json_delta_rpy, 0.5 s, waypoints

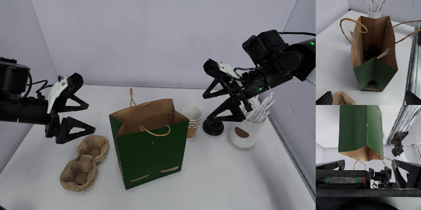R 253 -128 330, 1 78 -63, -100 5 4, 92. L 214 193 309, 35 -80 -49, -91 -42 2, 92. Camera -149 14 676, 75 -1 -66, 2 -100 3

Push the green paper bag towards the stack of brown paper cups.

{"right": {"position": {"x": 1.8, "y": -8.6, "z": 10.0}, "rotation": {"roll": 0.4, "pitch": -2.4, "yaw": -2.5}, "grip": 1.00}, "left": {"position": {"x": -4.8, "y": -0.1, "z": 6.2}, "rotation": {"roll": -1.2, "pitch": -1.8, "yaw": -1.7}, "grip": 1.00}}
